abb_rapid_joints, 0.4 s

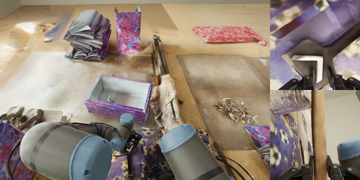R joints 19 -121 -132 -106 81 99, 144 -221 118, 50 -87 0, -15 -8 99, 28. L joints -110 -102 -136 -40 91 101, 286 101 32, -16 6 -99, -84 52 17, 30. Camera -80 52 1005, 68 -2 -73, -3 -100 0
T_ROB_R: MoveAbsJ [19.3,-120.8,-132.4,-105.9,80.9,99.4], vmax, fine, tool0;
T_ROB_R: g_MoveTo 27.6;
T_ROB_L: MoveAbsJ [-110.1,-102.4,-136.1,-40.1,91.2,101.5], vmax, fine, tool0;
T_ROB_L: g_MoveTo 30.2;

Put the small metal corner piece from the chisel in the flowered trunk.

T_ROB_R: g_MoveTo 0.0;
T_ROB_L: MoveAbsJ [-110.0,-102.8,-136.4,-39.6,91.2,101.6], vmax, fine, tool0;
